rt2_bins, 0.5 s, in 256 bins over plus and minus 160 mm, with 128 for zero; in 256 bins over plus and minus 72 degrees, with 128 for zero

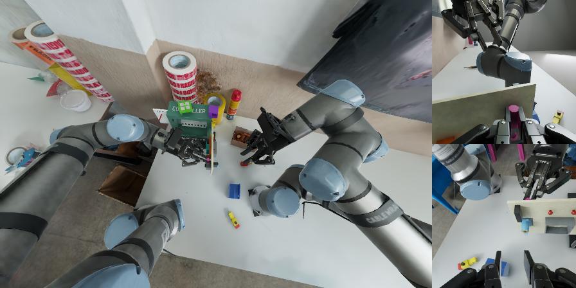R 181 -157 313, -19 59 -78, 97 -1 -24, 33. L 211 -16 239, -47 -84 -26, -88 48 1, 13. Camera 69 6 762, 37 -13 -92, -15 -99 7

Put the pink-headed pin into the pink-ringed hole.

0 128 128 128 128 128 128 158 128 128 123 128 128 128 255
